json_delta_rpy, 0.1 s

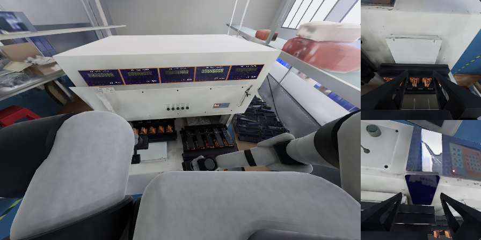R 327 -14 4, 36 10 -93, -27 96 -1, 88. L 384 299 147, 25 3 -97, -11 99 0, 56. Base. Camera 65 60 715, 70 0 -72, 1 -100 0

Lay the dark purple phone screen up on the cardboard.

{"right": {"position": {"x": 0.5, "y": 0.3, "z": -6.1}, "grip": 1.00}}
